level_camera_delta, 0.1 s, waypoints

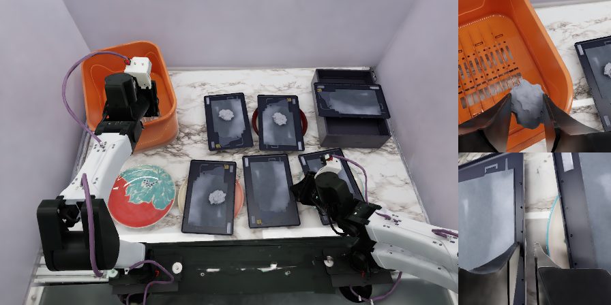R 217 811 331, -29 57 76, 91 41 4, 18. L -231 630 539, 7 39 92, 100 1 -8, 34. Camera 851, 0 87 49, 100 0 0

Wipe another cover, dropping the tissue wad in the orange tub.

R499503501502497499501 L464492532505482499530
